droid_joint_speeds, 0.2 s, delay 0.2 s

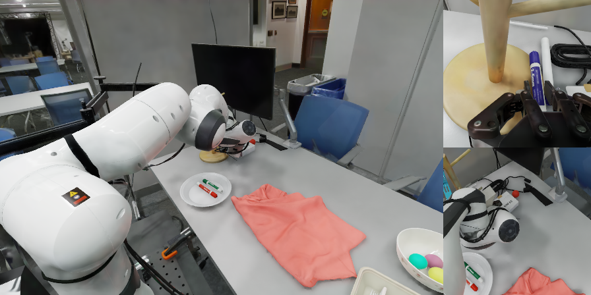R joints 27 77 18 -59 57 154 63, 636 575 33, 10 75 -66, 99 2 17, 28. Camera 93 -329 639, 43 75 -49, 85 -53 -6

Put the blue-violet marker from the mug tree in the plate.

[0.02, 0.00, -0.05, 0.01, 0.03, -0.03, -0.01, 1.00]
